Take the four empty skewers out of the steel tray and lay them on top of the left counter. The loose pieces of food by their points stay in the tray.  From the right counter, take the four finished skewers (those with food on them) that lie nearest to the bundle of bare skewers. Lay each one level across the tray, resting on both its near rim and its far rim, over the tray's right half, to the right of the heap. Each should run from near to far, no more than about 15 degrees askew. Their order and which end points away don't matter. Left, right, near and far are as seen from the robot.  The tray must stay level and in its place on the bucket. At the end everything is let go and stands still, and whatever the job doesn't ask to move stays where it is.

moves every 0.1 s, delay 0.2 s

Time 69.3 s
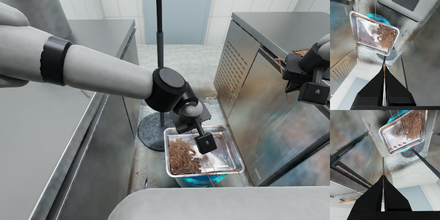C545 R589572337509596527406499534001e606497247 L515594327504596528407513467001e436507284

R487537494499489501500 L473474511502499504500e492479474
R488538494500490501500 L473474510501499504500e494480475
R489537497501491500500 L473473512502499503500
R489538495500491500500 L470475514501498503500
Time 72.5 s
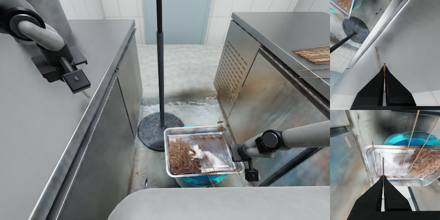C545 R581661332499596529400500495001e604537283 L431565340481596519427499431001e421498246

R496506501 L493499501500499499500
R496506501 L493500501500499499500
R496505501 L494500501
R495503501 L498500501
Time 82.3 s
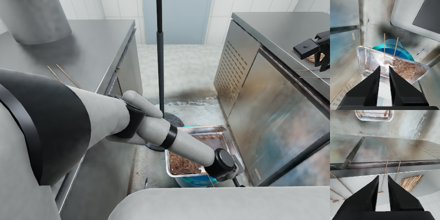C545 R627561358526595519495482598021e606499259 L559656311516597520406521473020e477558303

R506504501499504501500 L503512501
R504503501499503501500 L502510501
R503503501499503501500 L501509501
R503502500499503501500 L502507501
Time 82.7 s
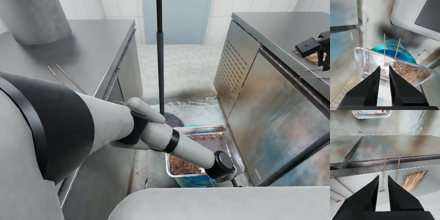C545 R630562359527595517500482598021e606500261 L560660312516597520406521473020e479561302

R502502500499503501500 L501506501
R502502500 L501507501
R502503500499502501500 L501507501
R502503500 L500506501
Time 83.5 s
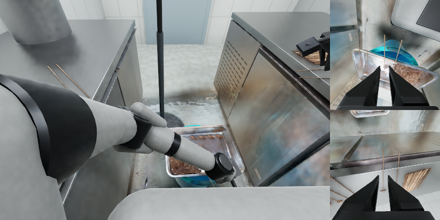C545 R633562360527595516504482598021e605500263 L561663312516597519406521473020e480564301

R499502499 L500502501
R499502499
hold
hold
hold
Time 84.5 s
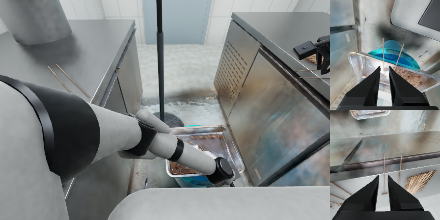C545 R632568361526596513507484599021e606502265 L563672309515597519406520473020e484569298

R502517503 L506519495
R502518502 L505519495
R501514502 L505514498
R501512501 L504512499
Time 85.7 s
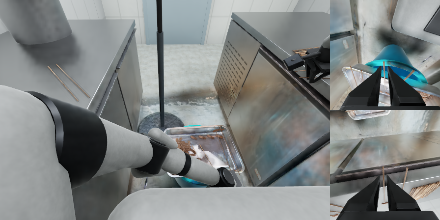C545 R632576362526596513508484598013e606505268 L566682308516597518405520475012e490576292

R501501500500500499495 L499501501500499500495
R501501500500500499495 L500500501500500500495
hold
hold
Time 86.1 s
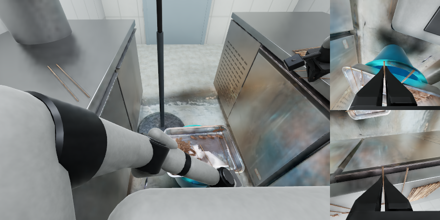C545 R632576362526596513507484598002e606505268 L566682308516597518405520474001e489576293

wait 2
R499496500 L499494498
R499491500 L498487497
R498483500 L496477496
R497476501 L491474497
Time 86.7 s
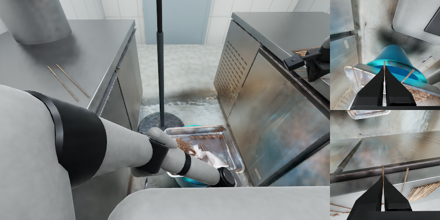C545 R632576362527595514507484598002e606504268 L567679306517597518406522475001e488575294

R496471501 L490468496
R496467501 L489464495
R497477502 L492478498
R498490501 L493495502
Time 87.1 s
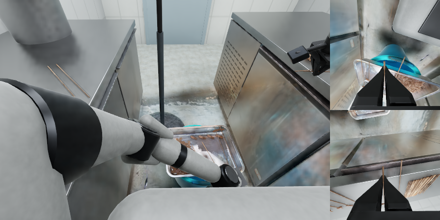C545 R631567362527595513508485599002e605502267 L565665304518597518406522475001e484569298

L494504503
L496503501
L497503501
L498502500
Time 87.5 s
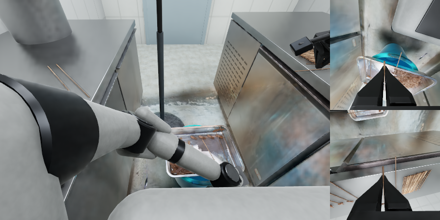C545 R630563363527595514507483598002e604501266 L564663304517597518406521475001e482566300

L498502500
hold
hold
hold
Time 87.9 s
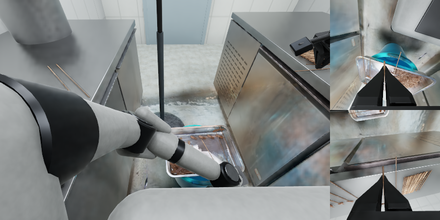C545 R630564363527595514507484598002e605501265 L564664304517597518406521475001e481565300

hold
R494501498500496501500 L498490498
R489501496500491501500 L496480497
R484500493501488500500 L492470498
R482499492501486500500 L488467503501500501500
R484498494502487500500 L486470505
R485497495502488500500 L484472508502499501500
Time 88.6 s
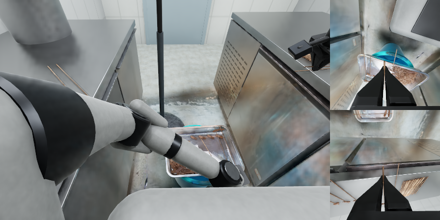C545 R624564360523596516492486599002e605500262 L560654303515597518405520474001e478559302

R483499493501487500500 L480472509501499502500
R483499494501487500500 L480474511
R483499494501487500500 L480474513502499502500
R482499493501487500500 L478474511
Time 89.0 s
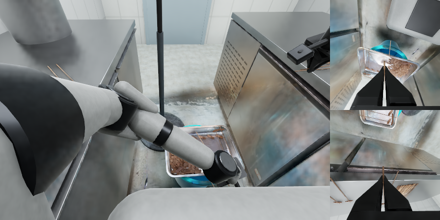C545 R618564357520596520474485595002e606499257 L553643306513597519405518473001e471550305

R482499494501487500500 L480475511502500501500
R482499494501487500500 L479476513502500502500
R482499493501487500500 L478475510501500502500
R483500493501487501500 L481475510501500501500
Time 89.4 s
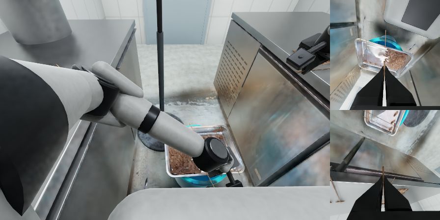C545 R611564354517596524457485589002e607498254 L544634310510597521405516472001e464539305

R483499494501487501500 L479475510501500502500
R482500493501487500500 L478474510501500502500
R481500494501487500500 L481475510501500502500
R481500493501487501500 L480475511501500502500
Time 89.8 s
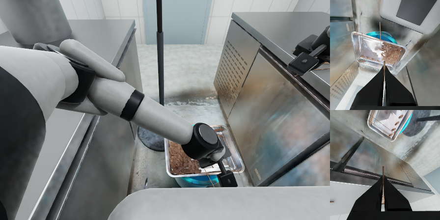C545 R604564351512596527440485579002e607498251 L535623315507597523405513470001e455528302

R481500493501486501500 L479474510501500502500
R482501493501487501500 L480475510
R482503493501488501500 L480475510502500502500
R480504492501487501500 L479473509
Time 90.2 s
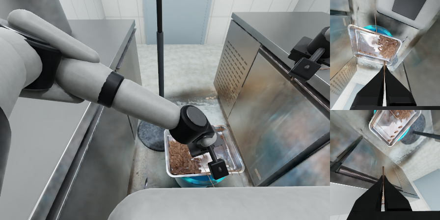C545 R598564348507596528428485568002e607498249 L527615318504597523406511469001e448520297

R481504493501487501500 L481474509501500501500
R481507493501487500500 L479475510502499502500
R481510491501486500500 L478474509
R480511491500487501500 L481475509501500502500
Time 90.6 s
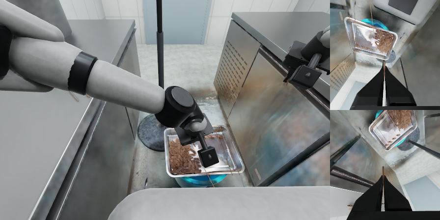C545 R592565346502595530417485554002e607498249 L518605322501597525406509468001e442512290

R481514492500487501500 L480475511
R480520491500486501500 L480474509501500502500
R480524489499487501500 L480475509
R483528490499489501500 L481475509502500502500
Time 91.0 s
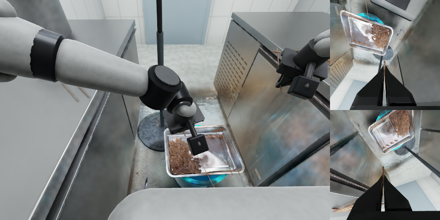C545 R585570343497595531408485537002e608498249 L510595326498597526406507466001e436505282

R484532491500489501500 L480475508
R484535490500490502500 L481474509501500502500
R485536492500492502500 L479475509501499502500e495486478
R486535494500492501500 L477476510502499502500e496487478
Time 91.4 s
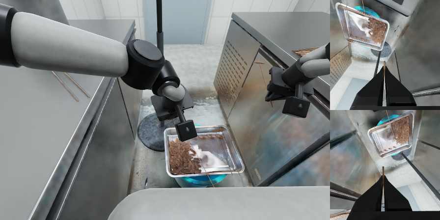C545 R581582338492595529404485524002e608500251 L502586330496596527406505466001e432500274

R485535493500492501500 L477476512502499502500
R485535493500492502500 L475479509501499502500
R485536493500492502500 L473478508501498502500
R486535493500492501500 L473479507501497502500
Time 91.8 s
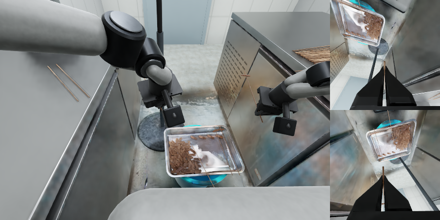C545 R577595336490595529402485513002e609503255 L493577333492596527407503464001e430496266

R485536492500492502500 L472481507501497501500
R486536494501493502500 L471483505501497501500
R487536493500494502500 L470484505501496501500
R489536494499495501500 L469486503501496501500
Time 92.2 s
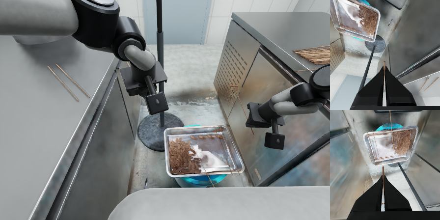C545 R574609334487595529401485503002e609508261 L481570335489596527409501460001e428495259

R490537497500495501500 L467488502500495501500
R493537497500496501500 L467490501500495501500
R493538495500497502500 L468492500500495501500
R494538497500498502500 L467494498500495500500
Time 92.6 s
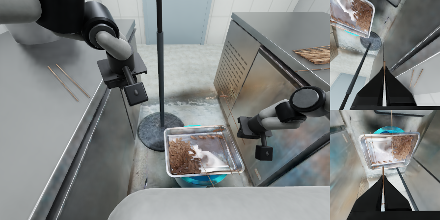C545 R571623332485595527401485496002e609514268 L468565336486595526412500453001e425495252

R495537497500498501500 L466495498500494500500
R495538497 L466497496500494500500
R495538498 L466500495500494500500
R496537498 L466502494499494500500
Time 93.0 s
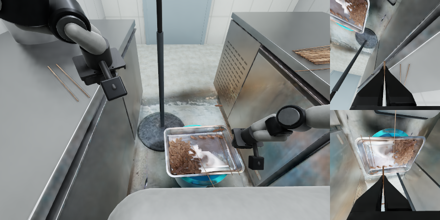C545 R570637332484595527401486494002e609523274 L456563336484595525416500446001e424495245

R496537499 L466503494499493500500
R496537499 L467504494499493500500
R495534501 L468505494499494500500
R494521501 L479503496500497501500
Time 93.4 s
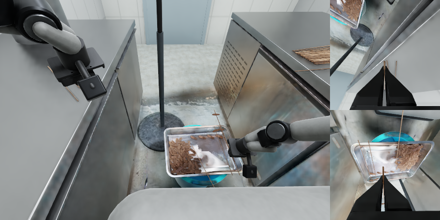C545 R570652330485595526401486494002e607532279 L443563333483596523422501437001e422496240

R495516502 L484505496499498500500
R497516504 L485505496499498500500
R498517503 L484504496499497500500
R496514500 L487504496
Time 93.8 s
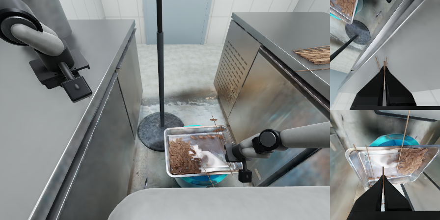C545 R570660331485595526401486494002e605539282 L435564332481596521426500433001e422497237

R496510502 L490504497499499500500
R497508504 L491504498
R497507503 L493504498
R497506503 L494504498500500500500
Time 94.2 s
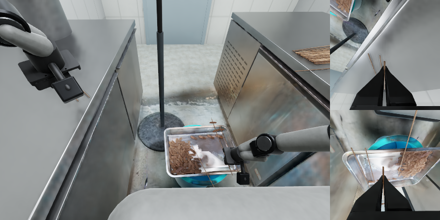C545 R570665330485595526401486494002e604542283 L430564331480596521428500431001e422497236

R497505503 L495504499
R497505504 L495504499500499500500
R497505503 L495504499
R497504503 L495504498
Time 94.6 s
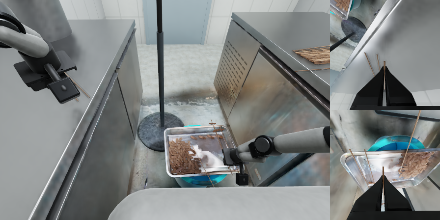C545 R570667330485595526401486494002e604544284 L429564331480596521429500430001e422498235

R497502503 L497503499
R498500503 L499503500
R498500504 L500503500
R498500503 L500503500
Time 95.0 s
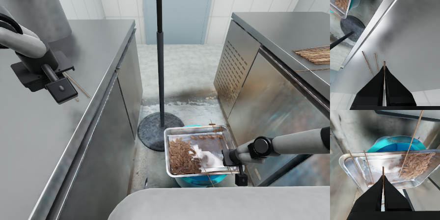C545 R570668330485595526401486494002e603545284 L427564331480596520429500429001e422498235

R499500502 L500503500
L500503500
L500502499
hold
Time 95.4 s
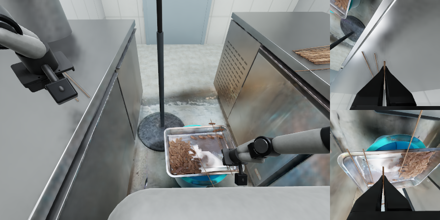C545 R570668331484595526401485494002e603546284 L427564330480596520429500430001e421498235

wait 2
R499513499 L501507500
R499523499 L501511500499500499500
R499527496498499500500 L501513499
R497516495 L501508500
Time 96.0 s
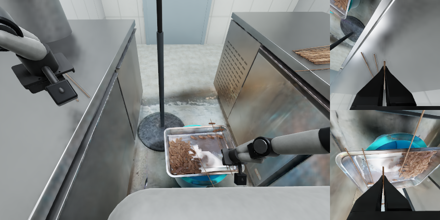C545 R570671331484595527401485494002e602548285 L427567330480596520429500430001e421498235

R498511499 L500506501
R500512500 L500506501
R501514498 L501507501
R499513496 L501506501
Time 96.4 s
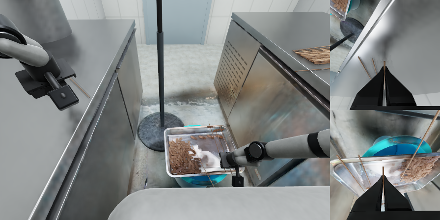C545 R569677331483595527401485493002e600553286 L427569330481596519429500430001e421498236

R499510498 L501505501
R500507500 L502504501
R500506500 L502504501
R501506499 L502503501
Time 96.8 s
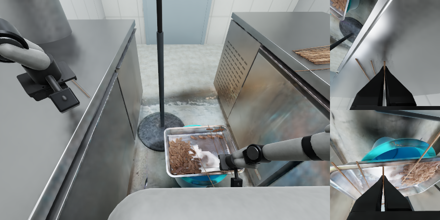C545 R569681331483595526401484493002e598556286 L426571330481596519429500430001e421499236

R500507499 L502504501
R500507500 L502504501
R500504500 L503503501
L503502500
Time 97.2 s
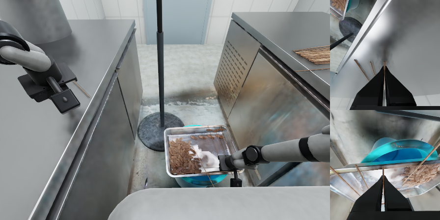C545 R569683330483595526401485493002e598558286 L426572330481596519429500430001e421499237

L503502500
L503502500
L503502500
L502501500
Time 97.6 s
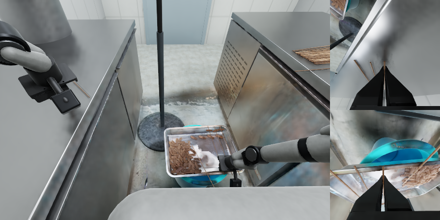C545 R569683330483595526401485493002e597558286 L426572330481596519429500429001e421499237

hold
hold
hold
R500501500500500500516 L501501500500500500516
R500501500500500500516 L500501500500500500516
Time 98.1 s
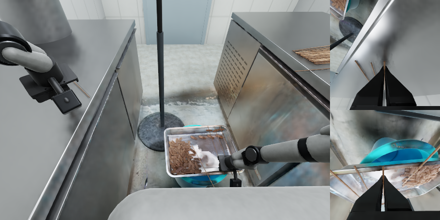C545 R569683330483595526401485493002e597558286 L427572330481596519429500430001e421499237

R501501500500500500512 L500501500500500500512
hold
hold
hold
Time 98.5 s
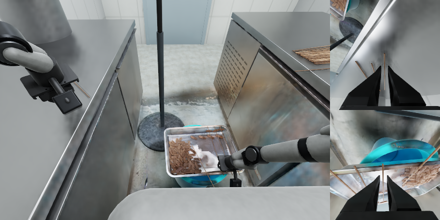C545 R569683330483595526401484493017e598557286 L427572330481596519429500430015e421499237

hold
R500490498 L499489500
R500480497 L500477500
R498467499 L511474503501502501500
R505463502 L521475507502505501500
R504464502 L526482505501506501500
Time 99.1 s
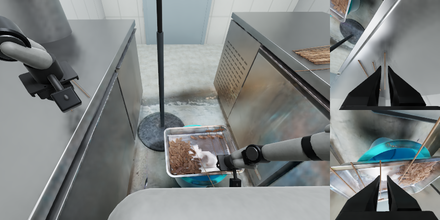C545 R567676330481595526402483491017e600553286 L428567330481596519429500430015e421498237

R503465502500502500500 L532488506501507501500
R502465500 L535493507501508501500
R502466500 L536496507501508501500
R503465502499503500500 L536495507502508501505
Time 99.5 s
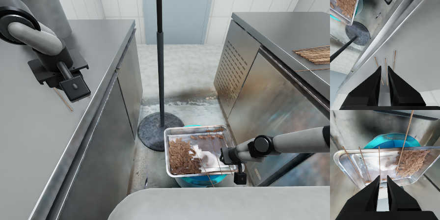C545 R567660331481594527402482493017e605540282 L442563332483596521422500438015e422497240

R502464502499504500500 L537496507502508501505
R503466501499504500500 L535496507502508501500
R502465502499505501500 L536499506501507500500
R502465501499506502500 L537501505501507500500
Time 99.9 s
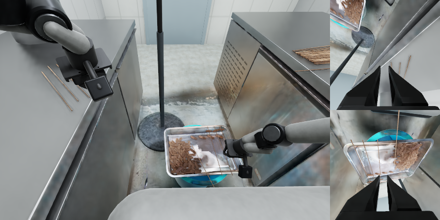C545 R568648332481594528402481496017e607531279 L454563334483596524416499445019e423495244

R503466501499505501500 L538502504501508500500
R504466502499506501500 L538505502501507499500
R502464503500508502500 L537508501501506499500
R502465503500508503500 L535511500501507499500
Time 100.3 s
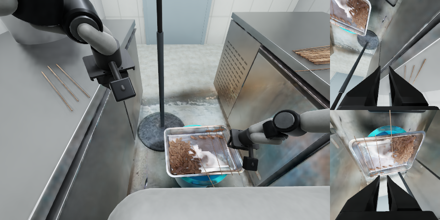C545 R569635333481594528402479504017e609522273 L468564336486595526412500453019e425494251

R502465504500509503500 L533514498500506499500
R503464505500510503500 L532517497500505499500
R501465505500509503500 L531518496500505499500
R502465505500509503500 L530521494500505498500
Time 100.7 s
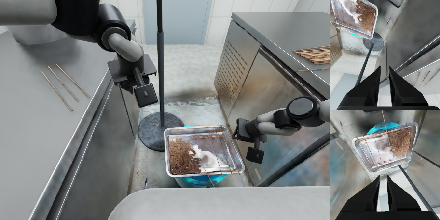C545 R570621335481593531405474517017e610514266 L481569336490595528409502459019e427494258

R501463504500509503500 L528523493500504498500
R501464504500508503500 L526524492499504499500
R501464505501509503500 L526525491499503498505
R501464504501509503500 L526526491499502498500
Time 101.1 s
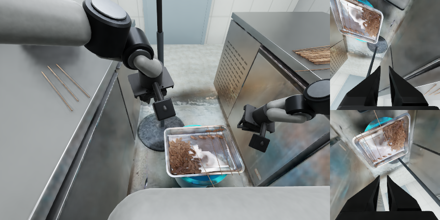C545 R572606338481592535410470530017e611508258 L493578333494596528407504464020e430497267

R500465503501509503500 L523527489498503498500
R501464505501509503505 L523526490499503498500
R500464504501509503505 L523528489499502498500
R500465504501508503500 L523527488499502497500
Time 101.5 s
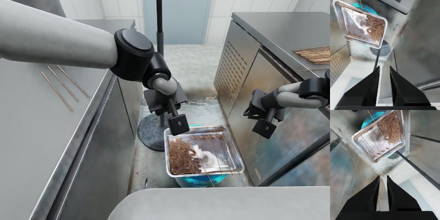C545 R573594340482591538415466541019e610504252 L501587330496596527406506466022e433500274

R501465504501509503500 L523527488499502497500
R502464504501510503500 L523528489499502498500
R501465505502509503500 L523527488498502498500
R505467507502510503500 L522527489498502497500
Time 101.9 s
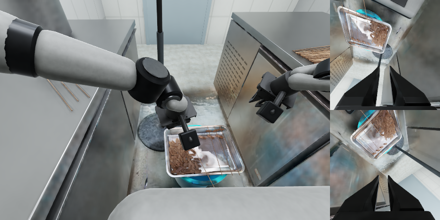C545 R574580342483590541423462551021e610502246 L509598326500597526406509468022e436505282

R510469507502512502500 L521528492
R511470508502511502500 L520528492499501498500
R516475509502511502500 L522527490499502497500
R521481511501513502500 L522528492
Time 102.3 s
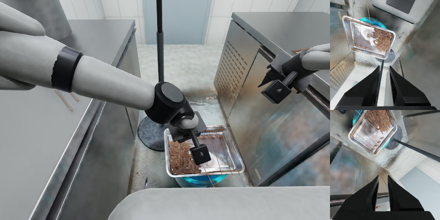C545 R578568345487588547433458561021e609500241 L518609321504597523405511469022e442513291

R526485511500514501500 L521528491499501498500
R526489512500512501500 L523527490499502497500
R529494514501512501500 L522529491499502497500
R530497513500512500500 L521528491
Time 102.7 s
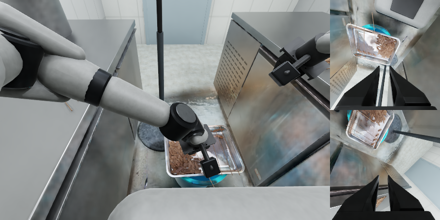C545 R587561350494587550445456570021e609499240 L526619317508597522405514471022e448522298

R529503512499511501500 L521527491499501498500
R528504513499510501500 L523528490499501497500
R529506513499510501500 L521528490499501497500
R528506513499510501500 L521528490
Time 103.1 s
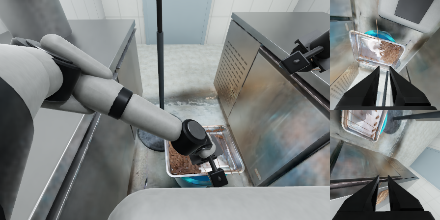C545 R601560356503586551457455578021e609499243 L535630314511597521405516472022e455532302

R529506514499511501500 L522529492499501498500
R528506512499511501500 L521528492499501497500
R527507512498510501500 L518531495
R527506512498510501500 L515533498499501499500
